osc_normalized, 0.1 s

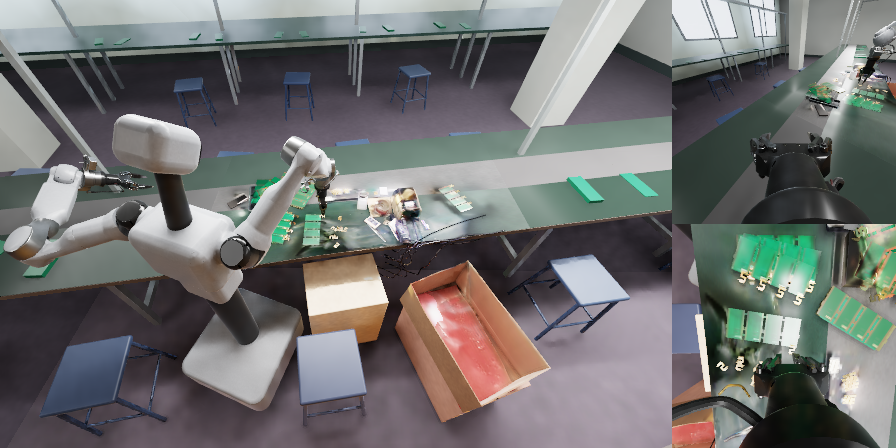R 525 -248 46, 0 0 -100, 87 50 0, 24. L 298 568 188, 72 -40 -57, -49 -87 -1, 88. Camera -377 -656 1115, 61 23 -76, 35 -94 0

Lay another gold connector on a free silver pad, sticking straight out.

[-0.029, -0.033, 0.052, -0.004, 0.000, 0.109, 0.43, 0.000, 0.000, 0.000, 0.000, 0.000, 0.000, -1.00]
